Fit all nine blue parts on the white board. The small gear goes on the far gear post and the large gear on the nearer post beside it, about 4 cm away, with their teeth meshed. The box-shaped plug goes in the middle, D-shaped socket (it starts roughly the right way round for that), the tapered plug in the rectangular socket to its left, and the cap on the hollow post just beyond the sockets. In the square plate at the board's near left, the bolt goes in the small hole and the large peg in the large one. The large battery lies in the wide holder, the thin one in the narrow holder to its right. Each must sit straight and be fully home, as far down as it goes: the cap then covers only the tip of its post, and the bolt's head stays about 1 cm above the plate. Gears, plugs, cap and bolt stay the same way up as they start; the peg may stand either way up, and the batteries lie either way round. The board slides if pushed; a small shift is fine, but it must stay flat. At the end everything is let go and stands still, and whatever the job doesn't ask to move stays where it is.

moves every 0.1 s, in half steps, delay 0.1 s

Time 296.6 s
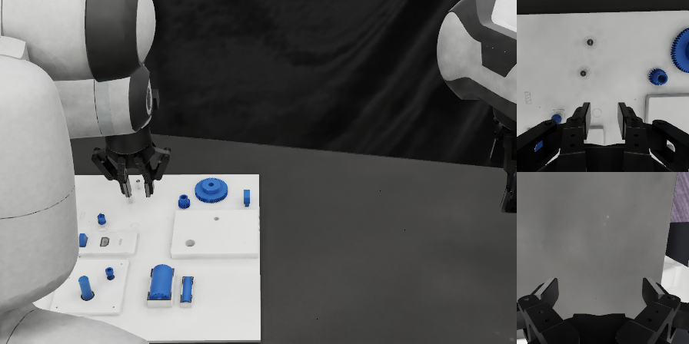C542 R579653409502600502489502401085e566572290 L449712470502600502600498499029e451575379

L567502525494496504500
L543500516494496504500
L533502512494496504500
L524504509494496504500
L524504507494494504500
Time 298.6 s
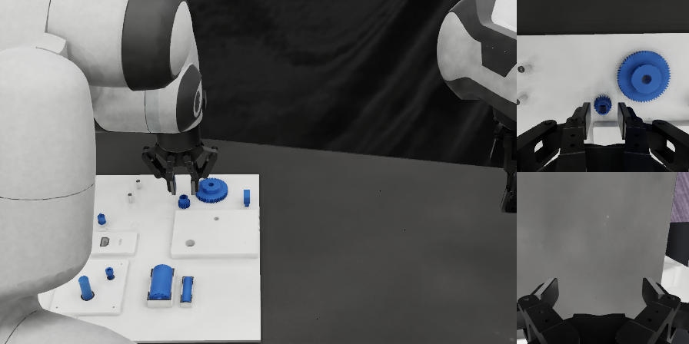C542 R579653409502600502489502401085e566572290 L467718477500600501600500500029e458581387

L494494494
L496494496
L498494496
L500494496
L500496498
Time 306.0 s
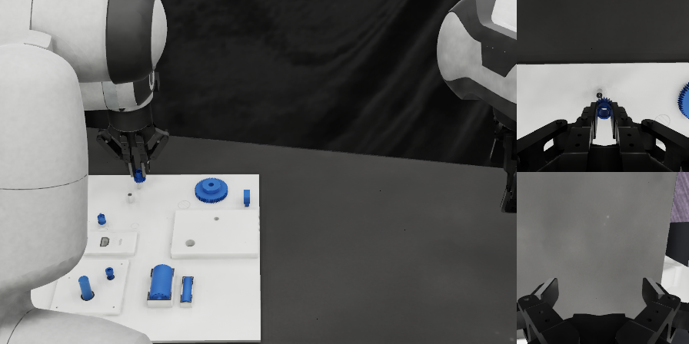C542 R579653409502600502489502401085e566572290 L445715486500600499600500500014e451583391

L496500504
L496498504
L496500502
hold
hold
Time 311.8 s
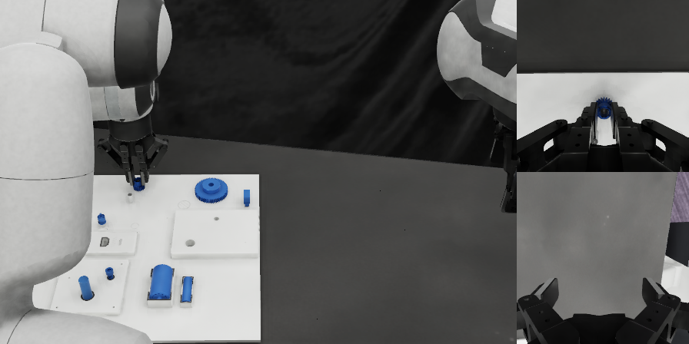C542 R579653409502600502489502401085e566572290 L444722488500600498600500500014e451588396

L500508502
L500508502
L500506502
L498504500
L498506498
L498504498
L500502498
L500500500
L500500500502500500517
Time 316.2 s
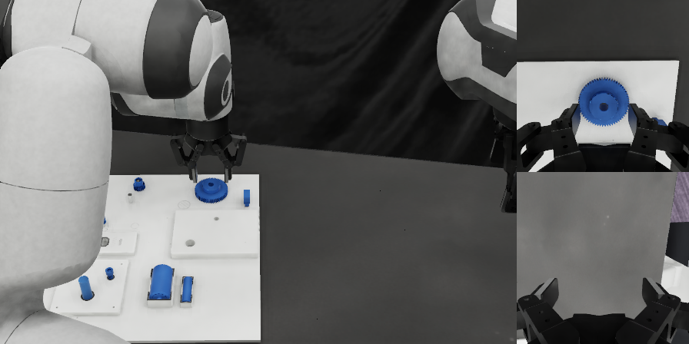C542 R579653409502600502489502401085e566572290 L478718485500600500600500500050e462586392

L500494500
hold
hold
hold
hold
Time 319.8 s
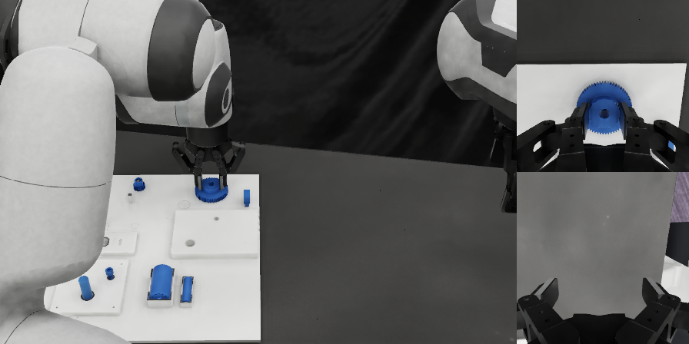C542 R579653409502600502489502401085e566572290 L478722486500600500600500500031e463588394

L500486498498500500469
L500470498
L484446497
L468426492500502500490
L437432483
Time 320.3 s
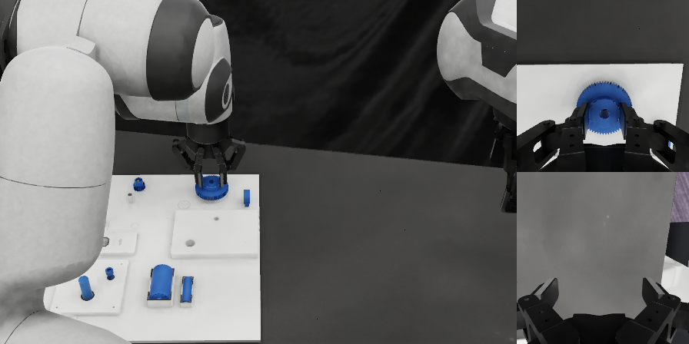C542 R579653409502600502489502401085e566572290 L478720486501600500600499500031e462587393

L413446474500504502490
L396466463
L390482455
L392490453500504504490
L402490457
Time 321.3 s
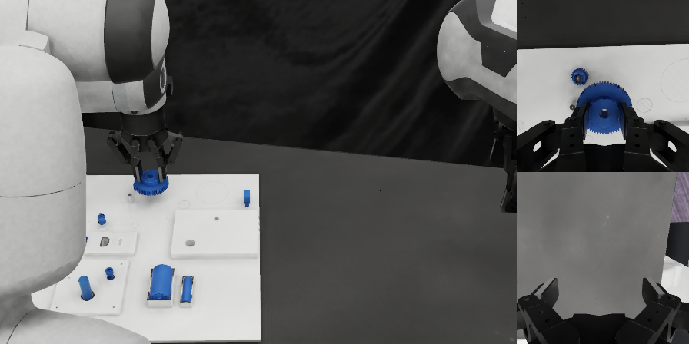C542 R579653409502600502489502401085e566572290 L451713481501600497600499498031e452581388

L463492482506502502490
L473492483506502502490
L479496485506500502490
L483500485
L483504485
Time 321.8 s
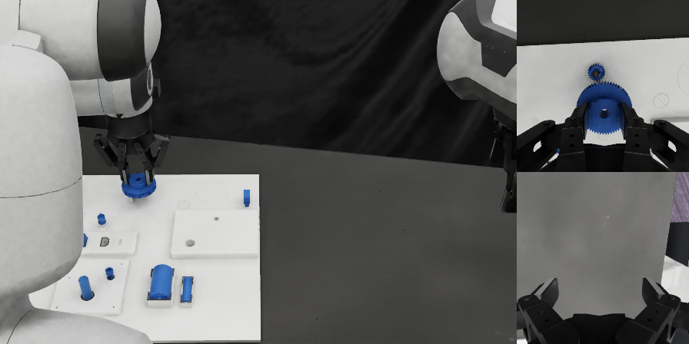C542 R579653409502600502489502401085e566572290 L446714480501600497600499496031e450580387

L481506485
L479506487
L483504489
L488502493
L492500494
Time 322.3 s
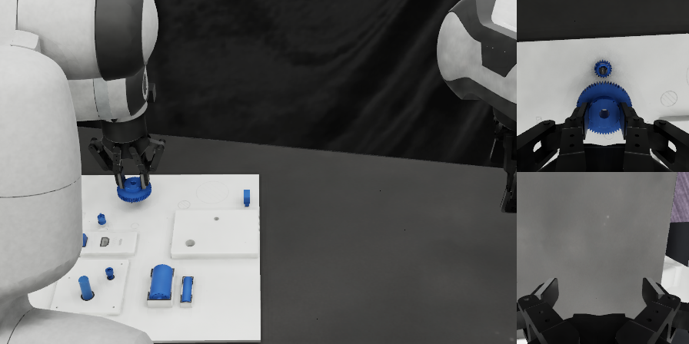C542 R579653409502600502489502401085e566572290 L443715479501600497600499496031e449580388

L496498494
L496498494
L496498494
L496498492
L498496492
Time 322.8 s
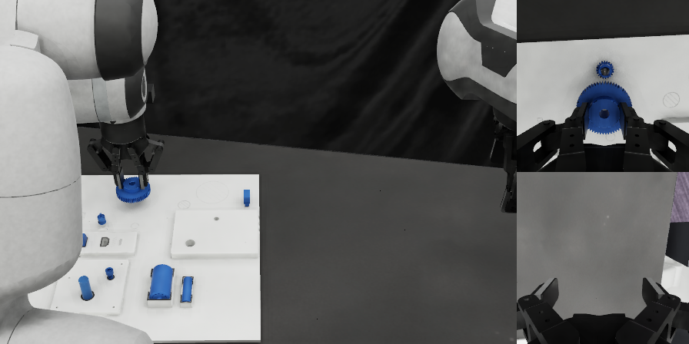C542 R579653409502600502489502401085e566572290 L443716479501600499600499497031e449580387

L500494494
L502494496
L504494498
hold
hold
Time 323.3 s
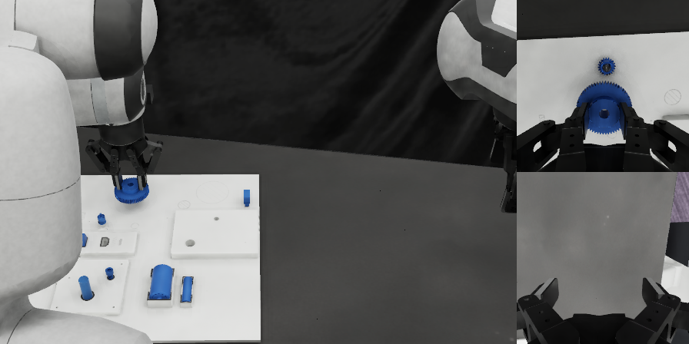C542 R579653409502600502489502401085e566572290 L443715478500600500600500496031e450579386

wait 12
L496506506500502500490
L492508508500504500490
L487512513500506500490
L487510515
L489512515
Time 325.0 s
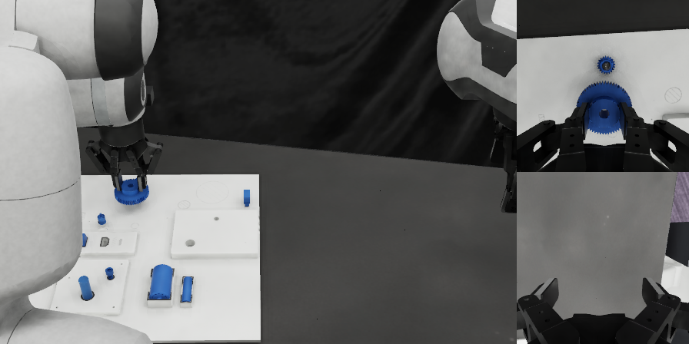C542 R579653409502600502489502401085e566572290 L442715477500600499600500495031e450579386

L491514514
L495512514
L497508514
L497504514
L497502514
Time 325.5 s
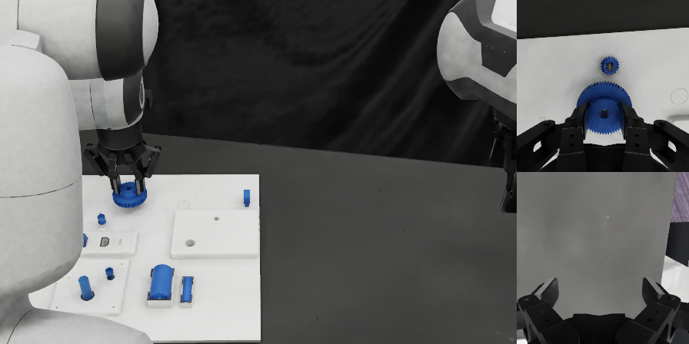C542 R579653409502600502489502401085e566572290 L441717477500600499600500495031e450580388

L497502512
L498502508
L500502504
hold
hold
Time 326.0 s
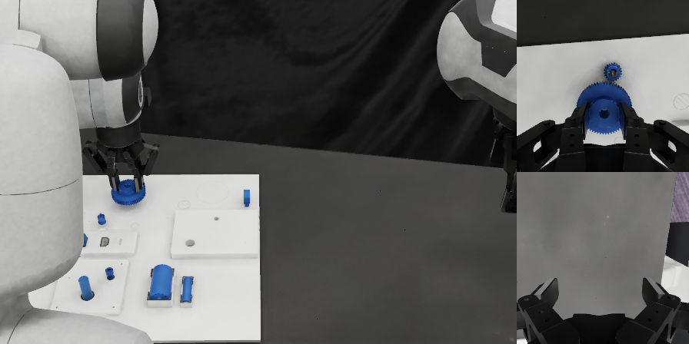C542 R579653409502600502489502401085e566572290 L441717479500600500600500494031e449581389

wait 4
L500500500
L500502500
hold
L500504500
L500506498
L500510498
L500514498
L500516498
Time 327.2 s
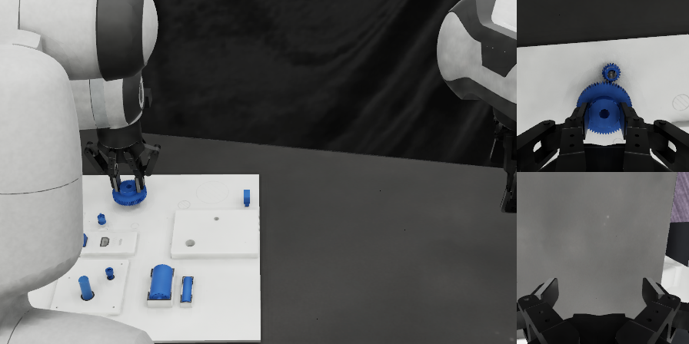C542 R579653409502600502489502401085e566572290 L441718479500600500600500494031e449581389

L500518498
L500518498
L500518500
L500518500
L500518500
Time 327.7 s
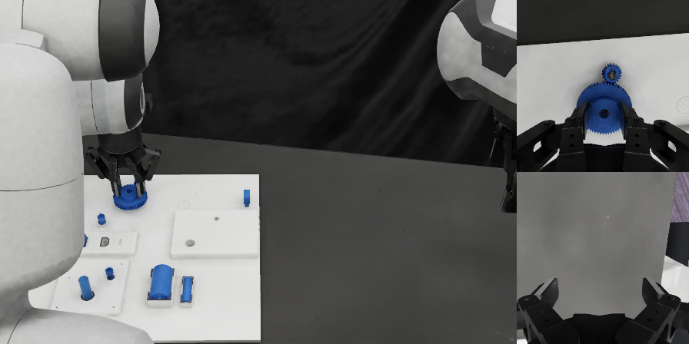C542 R579653409502600502489502401085e566572290 L441721479500600500600500494031e449582390

L500514500
L500512500
L500508502
L500506502
L500506500
L500506500
L500506500
L500506500
L500506500
L500506500
L500506500
L500506500
L500502500
L500500500
L500500500500500500515
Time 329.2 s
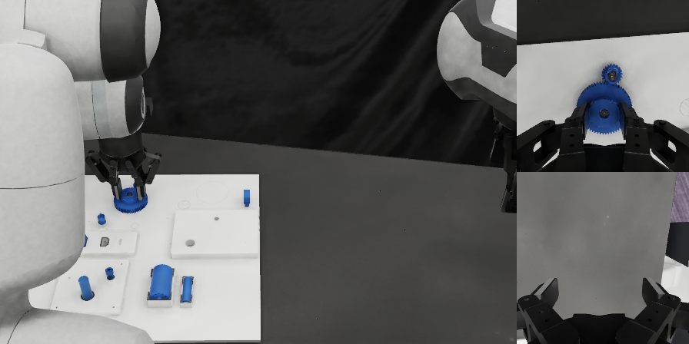C542 R579653409502600502489502401085e566572290 L441722479500600500600500494031e449583391

L500500500500500500515
L500500500500500500515
L500498500500500500510
L500494500
L500490502
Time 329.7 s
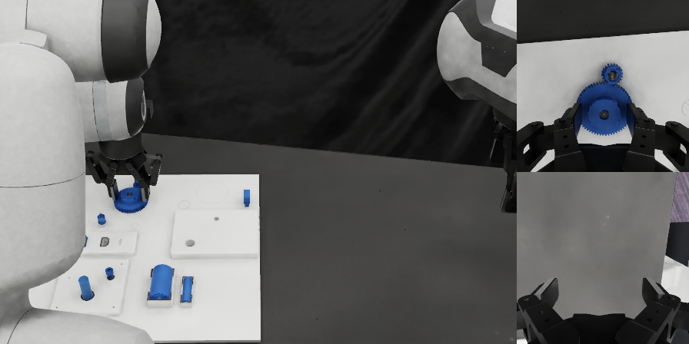C542 R579653409502600502489502401085e566572290 L441723479500600500600500494046e449584392

L500490500
L500492498
L500492496
L500494496
L500494496
L500494494
L500494494
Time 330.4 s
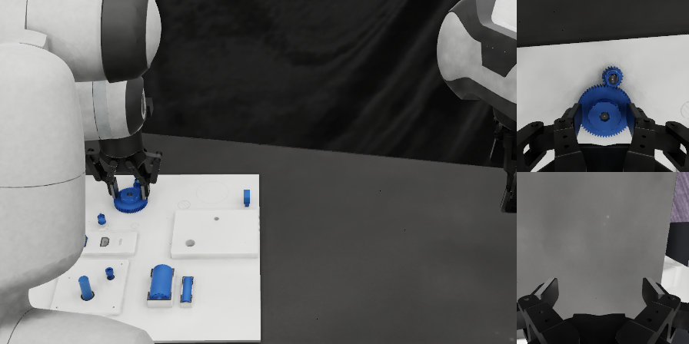C542 R579653409502600502489502401085e566572290 L441723480500600500600500494046e449584392

L500496494
L500484492
L502474492
L514454491
L524438491
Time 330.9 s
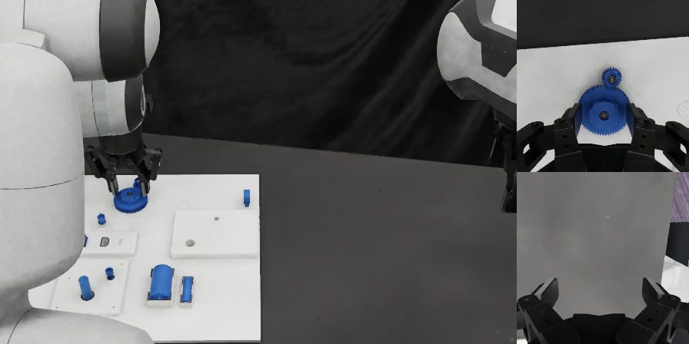C542 R579653409502600502489502401085e566572290 L441721480501600501600499494046e449583391

L552448489498498502500
L577464486
L583484486496494504500
L591502484496494506500
L591508486496492506500
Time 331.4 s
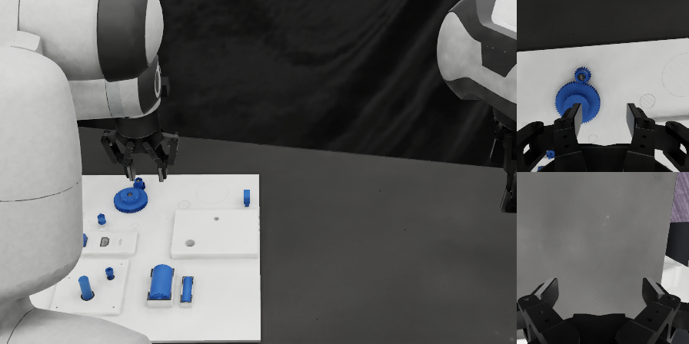C542 R579653409502600502489502401085e566572290 L452712480503600501600498494046e452579386

L588510488498492506500
L590510490498492506500
L590512494498492506500
L588512496498492506500
L590514500498492506484
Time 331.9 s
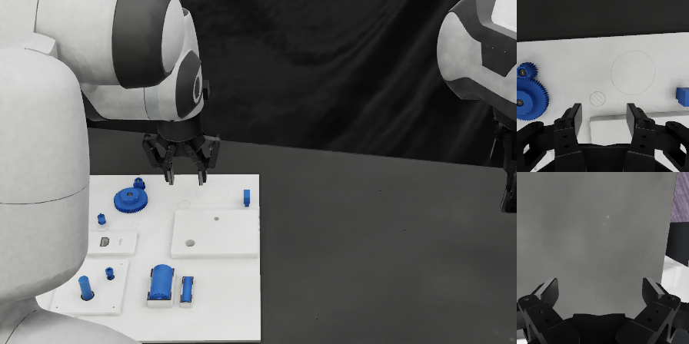C542 R579653409502600502489502401085e566572290 L470713478503600500600497496046e457579385

L586514504498494506484
L580516508498494506486
L555516511498494508495
L545518512498494508500
L537518512498494508500
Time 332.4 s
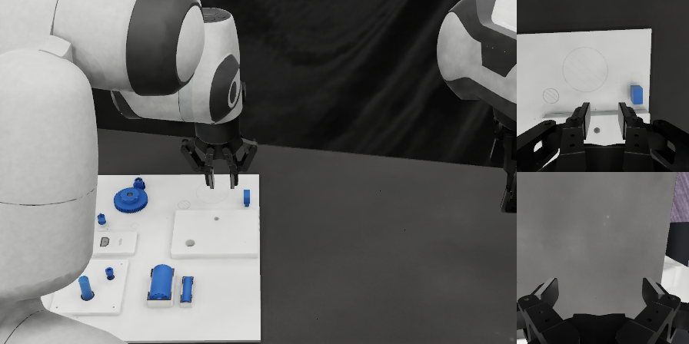C542 R579653409502600502489502401085e566572290 L485713476503600500600497497030e461580385

L535516512498494506500
L533516510498494506500
L529516511500494506500
L527516511500494508500
L525516511500496508500
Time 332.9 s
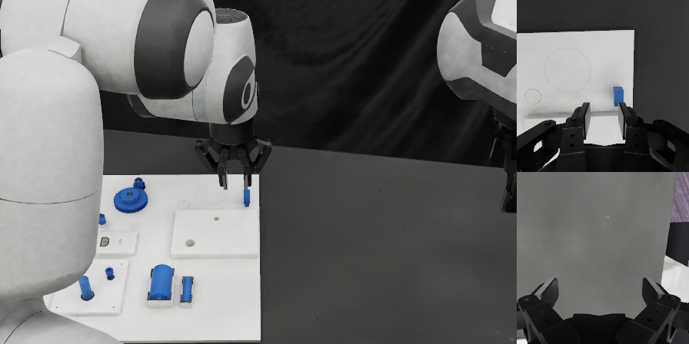C542 R579653409502600502489502401085e566572290 L491713476503600500600497498030e464581385

L523516511500496506500
L523516511498496506500
L519516511498496506500
L513514511498494506500
L509514512500494506500
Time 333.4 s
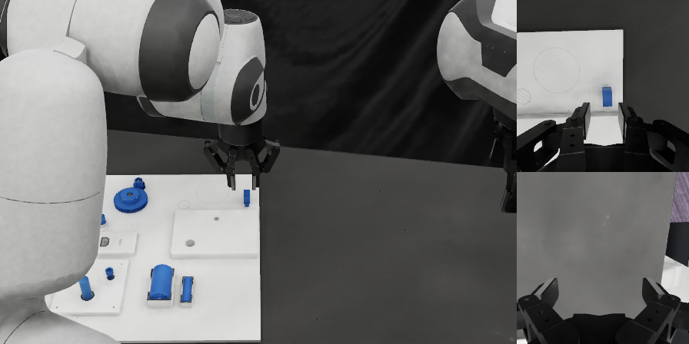C542 R579653409502600502489502401085e566572290 L494713476503600500600497498030e465581386

L506514510500496506500
L504514510500496506500
L504514510500496506500
L504512510500496506500
L502510508
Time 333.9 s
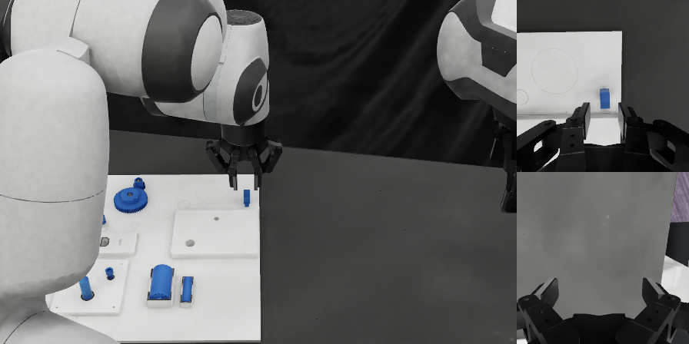C542 R579653409502600502489502401085e566572290 L495715477501600500600499500030e466582386

L498506506
L496502502
L494498500
L494496498
L498496498
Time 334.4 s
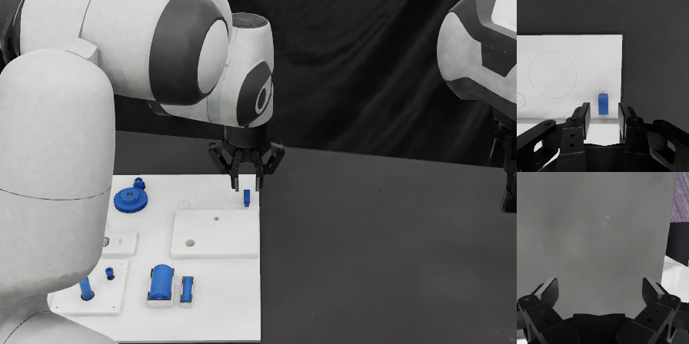C542 R579653409502600502489502401085e566572290 L496716478500600500600500501030e467583387

L500496498
L502496496
L502496496
L500496496
L498496498
L498496498
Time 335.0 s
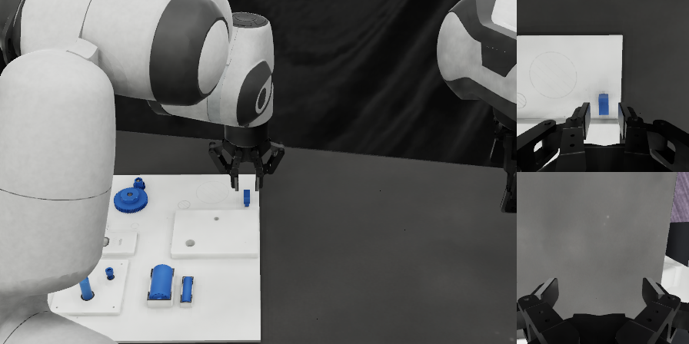C542 R579653409502600502489502401085e566572290 L496716478500600500600500501030e467583387

L498496498
L498496498
L500498496
L500498496
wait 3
L500508496498498500500
L500514498500496500500
L500512498
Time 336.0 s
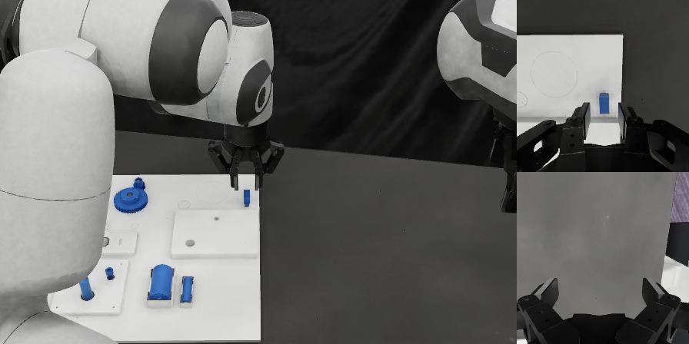C542 R579653409502600502489502401085e566572290 L495715478500600500600500501030e467583387

L500516500
L502520504
L502520506
L504524508
L504530510
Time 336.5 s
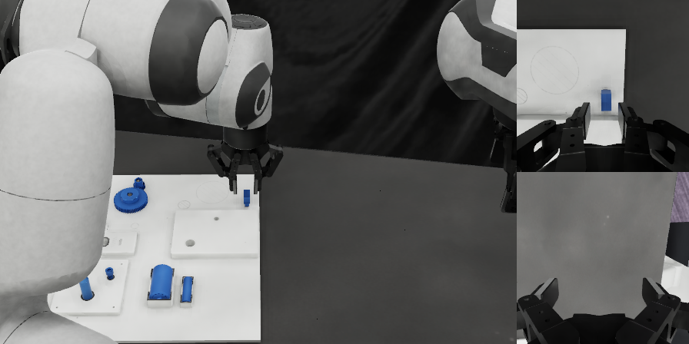C542 R579653409502600502489502401085e566572290 L495716476499600499600501501030e467583387

L504528510
L507532512
L507534514
L507530516
L509526516
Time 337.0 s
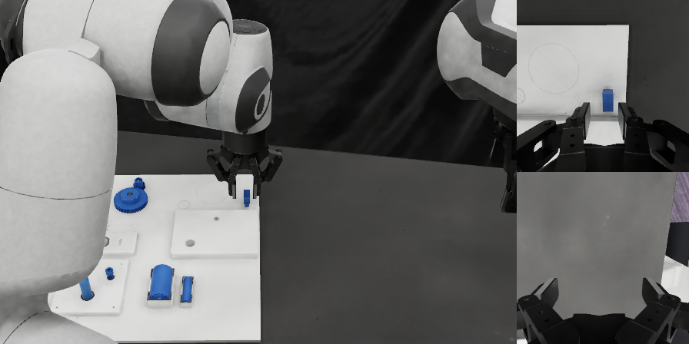C542 R579653409502600502489502401085e566572290 L494719476499600498600501501030e467584388

L509520516
L509516516504496498500
L509516516504496498500
L509516516504496498500
L509514514
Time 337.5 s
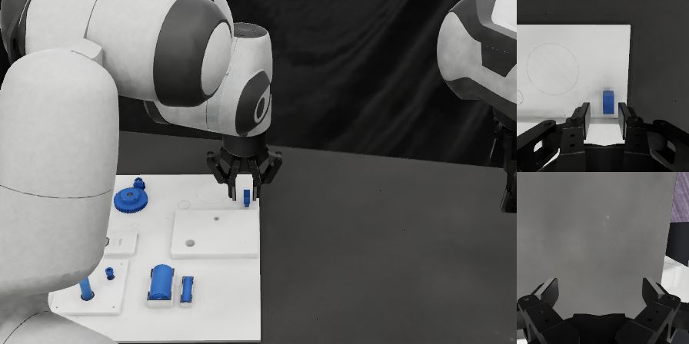C542 R579653409502600502489502401085e566572290 L494720476499600498600501502030e467585389

L509512512
L508506510
L508502506
L506498504
L502498500
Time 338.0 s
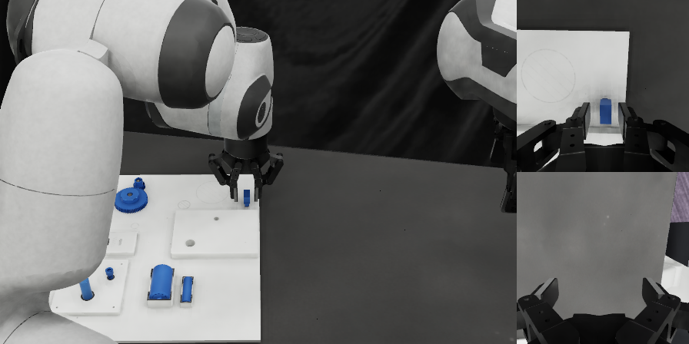C542 R579653409502600502489502401085e566572290 L495722478499600500600501503030e468586390

L500498498
hold
hold
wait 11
L498500498500502500470
L498500500500502500470
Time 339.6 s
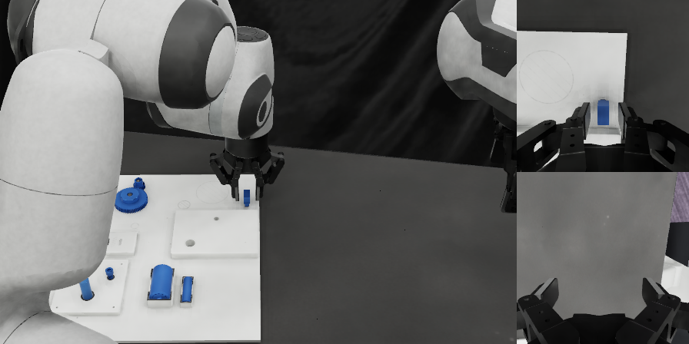C542 R579653409502600502489502401085e566572290 L496722478500600500600500503029e468586390

L498500500500502500472
L498500500500502500481
L498500500500502500488
L498500500500502500488
L498486500500502500488
L498472500
L480456493
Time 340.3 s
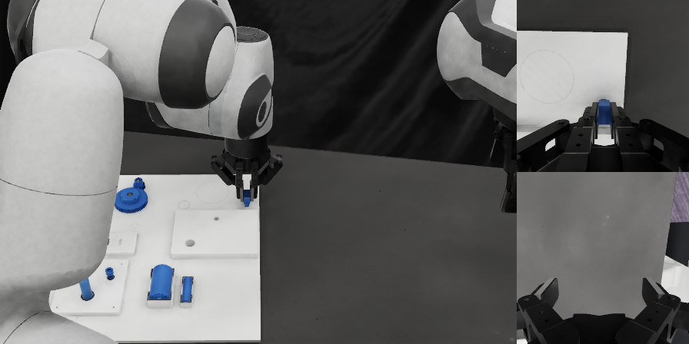C542 R579653409502600502489502401085e566572290 L495722478500600500600500503012e468586390

L463444484
L437450471498502498490
L416462460
L412476454
L409486450
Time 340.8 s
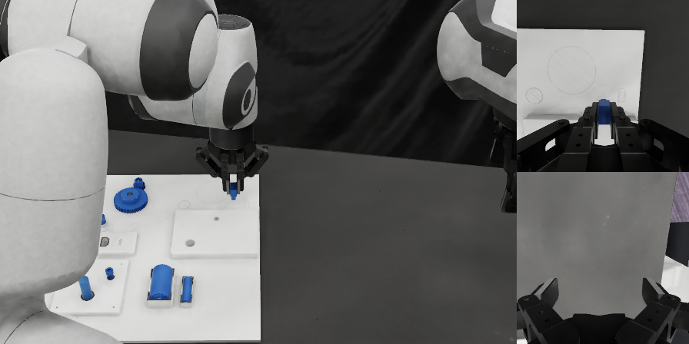C542 R579653409502600502489502401085e566572290 L488716476500600499600500503012e464582386

L411490450
L414490454
L412490456
L412488456504502498490
L412488458
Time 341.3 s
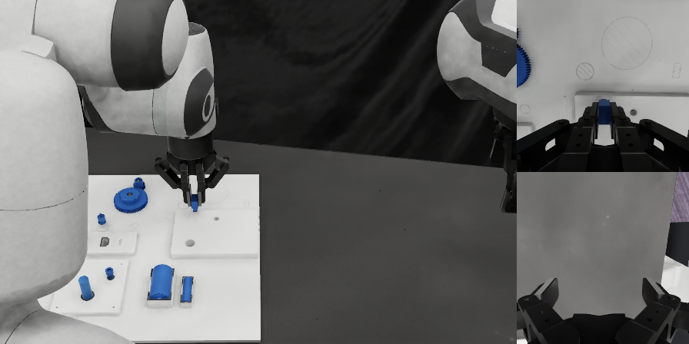C542 R579653409502600502489502401085e566572290 L471716467500600496600500502012e457577382

L412488458
L412488458
L412490460
L412490460504500498490
L416490462
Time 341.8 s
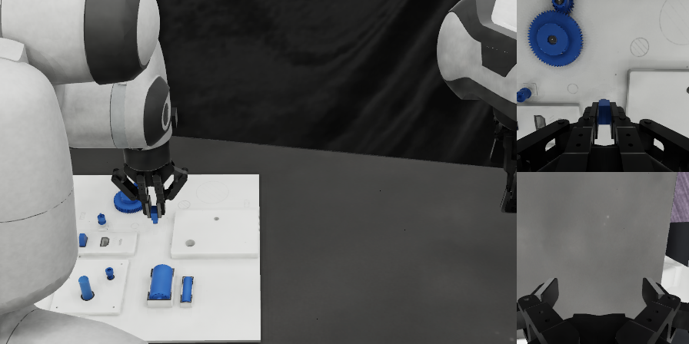C542 R579653409502600502489502401085e566572290 L454715460501600495600500502012e451573377

L424490466
L447490477
L457492480506502498490
L465494486506502500490
L467496488
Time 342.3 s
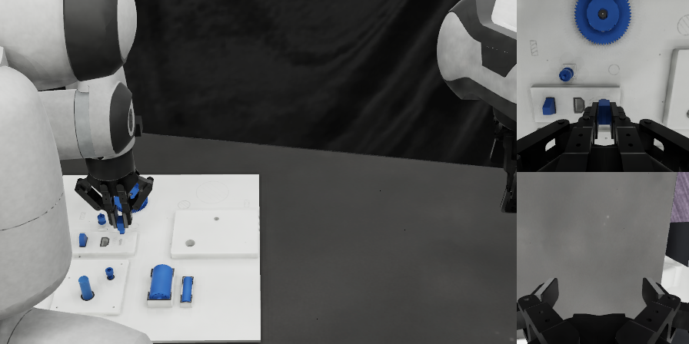C542 R579653409502600502489502401085e566572290 L441715454502600494600499502012e447572374

L469496489
L472496491
L480496497
L484498499
L486502501
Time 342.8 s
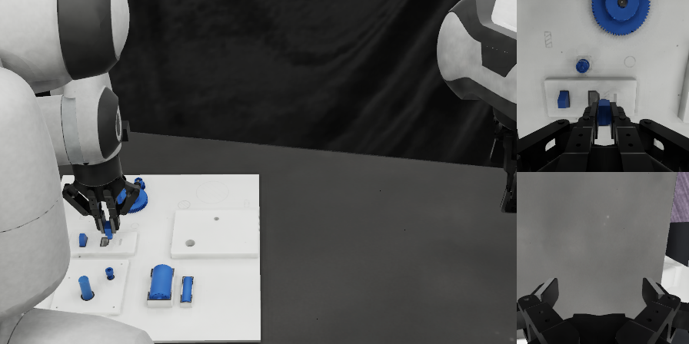C542 R579653409502600502489502401085e566572290 L436716451502600494600498502012e446571373

L486506499
L484510499
L486510501
L488508505
L492504506
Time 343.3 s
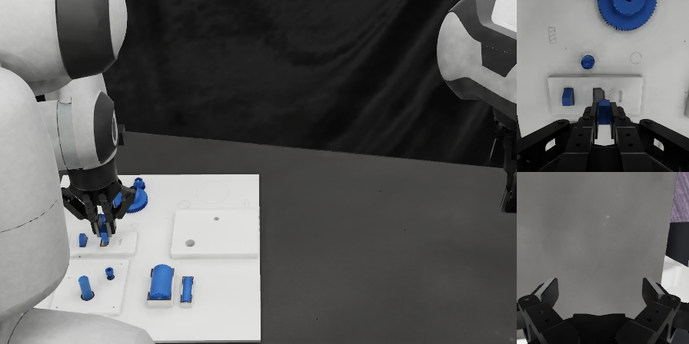C542 R579653409502600502489502401085e566572290 L435717450502600495600498501012e445571373

L494504508
L494504508
L494504508
L494504506
L496504504
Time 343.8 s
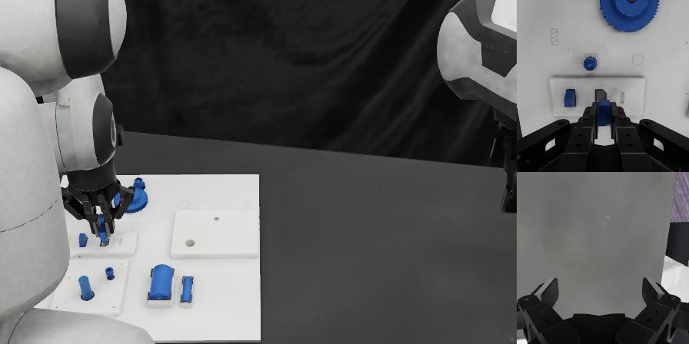C542 R579653409502600502489502401085e566572290 L434717451502600496600498501012e445571373

L500502502
hold
L504500502
hold
hold
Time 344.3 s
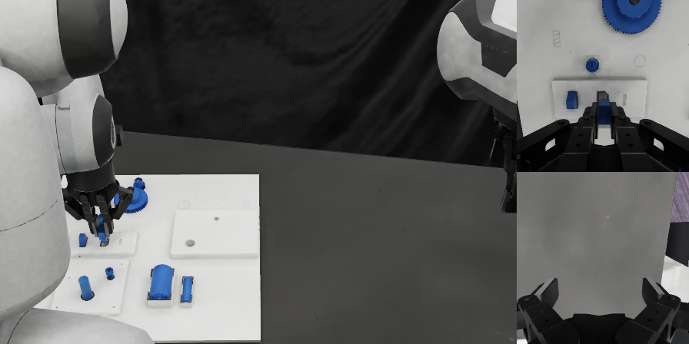C542 R579653409502600502489502401085e566572290 L434717451501600497600499501012e445571373

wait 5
L500506502
L498512502
L496516502
L498514502
L498508502
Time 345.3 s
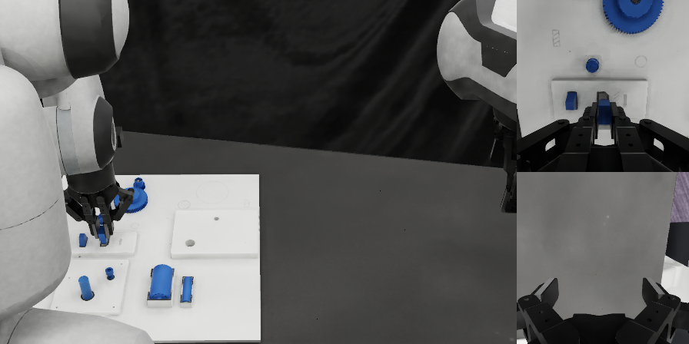C542 R579653409502600502489502401085e566572290 L434718451501600497600499502012e446572374

L498504504
L500500506
L500500506
L500500504
L500500504
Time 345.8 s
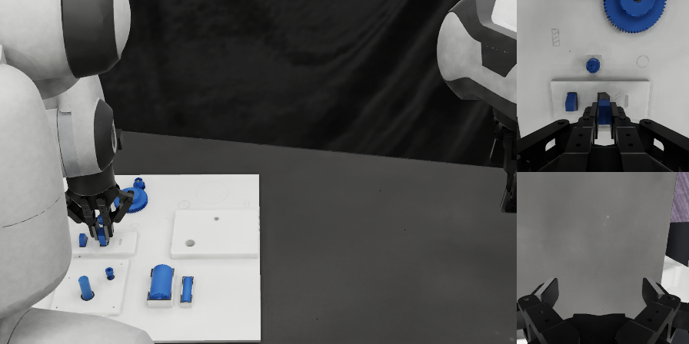C542 R579653409502600502489502401085e566572290 L434719451501600497600499502012e446572375

hold
hold
L500504502
L502504500
L502506500
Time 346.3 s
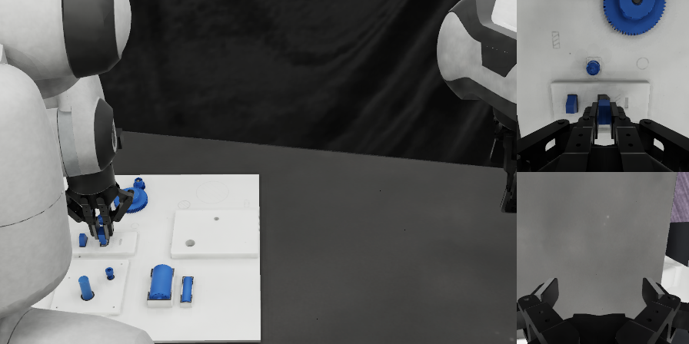C542 R579653409502600502489502401085e566572290 L434719451501600497600499501012e446572375

L500506500
L500506500
L498506502
L498506502
L496506502
L496506504
L496506504
L496506504
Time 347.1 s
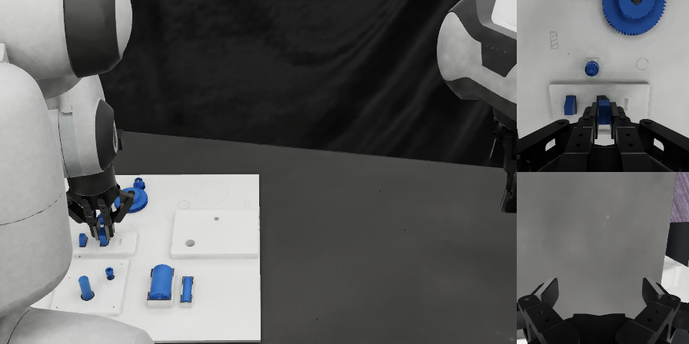C542 R579653409502600502489502401085e566572290 L434720452501600497600499501012e446573376

L496506504
L496504504
L496502506
L496500506
L496498506
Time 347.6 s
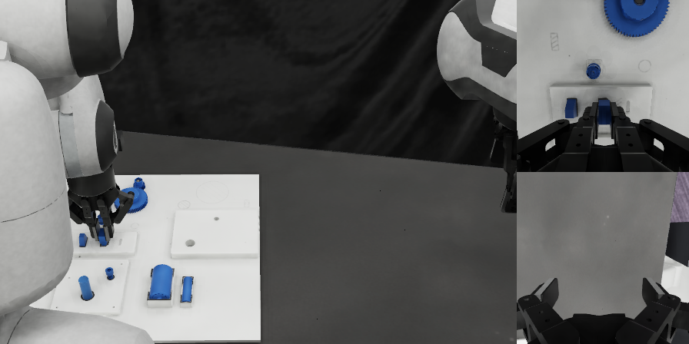C542 R579653409502600502489502401085e566572290 L433721452501600497600499501012e446573377

L496502506
L496504504504500500490
L498508500506500502490
L502510496508500504490
L502510498508500504490
L500510498506500504490
L500506498
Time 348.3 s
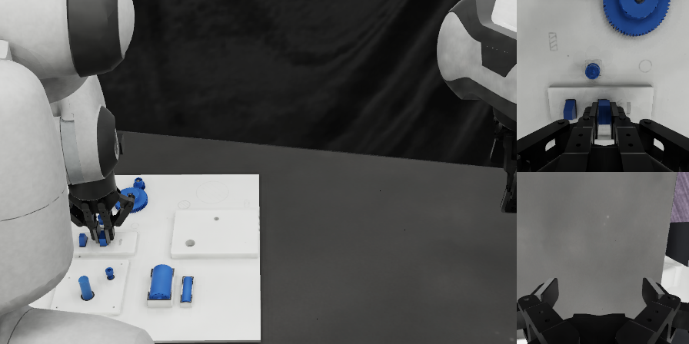C542 R579653409502600502489502401085e566572290 L433722452501600499600499501012e446573378

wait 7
L500500500
hold
L500498500504500502514
L500498500504500502512
L500498500504500502512
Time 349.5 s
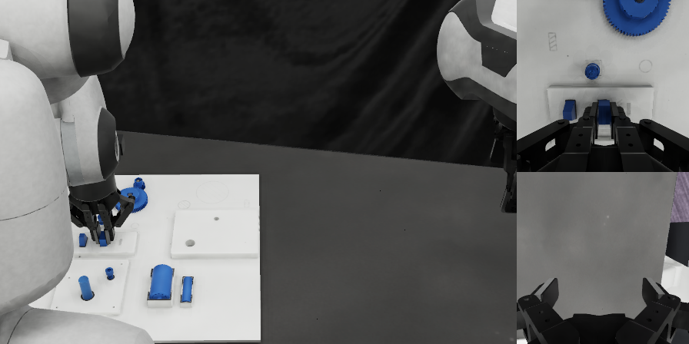C542 R579653409502600502489502401085e566572290 L433722452500600499600500501015e446574378

L500500496502500502505
L502500494
L502500492
L502500492
L502498494
